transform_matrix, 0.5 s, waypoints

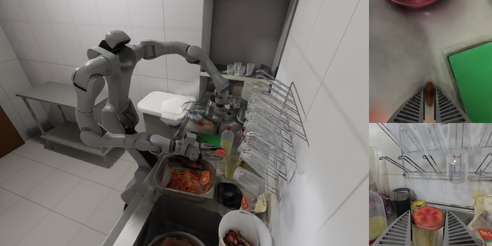R 590 -89 210, 92 34 -20, 34 -94 -3, 60. L 505 348 17, 0 0 -100, -30 -95 1, 19. Camera 656 -802 878, -28 77 -56, 94 34 0
right matrix: 0.197 0.345 0.918 0.590 0.042 -0.938 0.343 -0.089 0.980 -0.029 -0.199 0.210; gripper: 0.060
left matrix: 0.954 -0.300 -0.002 0.505 -0.300 -0.954 -0.005 0.348 0.000 0.005 -1.000 0.017; gripper: 0.019

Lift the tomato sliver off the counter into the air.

right matrix: 0.195 0.330 0.924 0.596 0.042 -0.944 0.328 -0.100 0.980 -0.025 -0.198 0.212; gripper: 0.058
left matrix: 0.954 -0.300 -0.003 0.505 -0.300 -0.954 -0.005 0.348 -0.001 0.005 -1.000 0.015
